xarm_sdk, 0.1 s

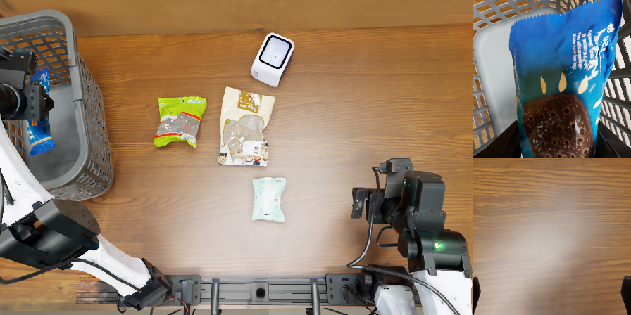R 206 -259 143, 56 1 -83, 1 -100 0, 99. L 380 472 272, 44 6 -90, -5 -99 -9, 45. Camera 33 34 904, 33 3 -95, -1 -100 -3
right.set_servo_cartesian([205.8, -258.7, 143.4, -179.8, -34.3, 0.2])
right.set_gripper_position(823)
left.set_servo_cartesian([379.9, 472.5, 272.1, -174.0, -25.7, -5.3])
left.set_gripper_position(373)

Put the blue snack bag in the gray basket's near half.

right.set_servo_cartesian([205.5, -258.6, 143.3, -179.8, -34.3, 0.4])
right.set_gripper_position(822)
left.set_servo_cartesian([372.9, 474.6, 172.1, -183.1, -17.8, 2.0])
left.set_gripper_position(343)
